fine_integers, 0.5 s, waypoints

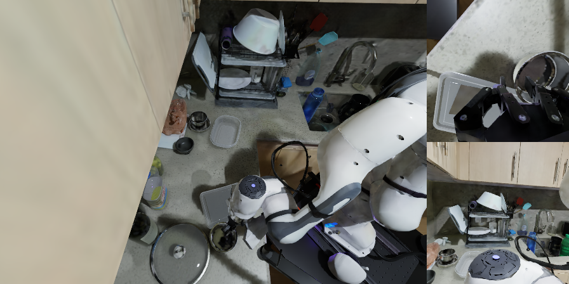R 254 422 44, -1 9 -100, -9 99 9, 40. Camera 158 595 844, 49 -37 -79, -60 -80 0
25383,42188,4381,1369,-31316,-1430,4040

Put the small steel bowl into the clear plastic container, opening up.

25082,42865,2117,472,-31326,-1788,28
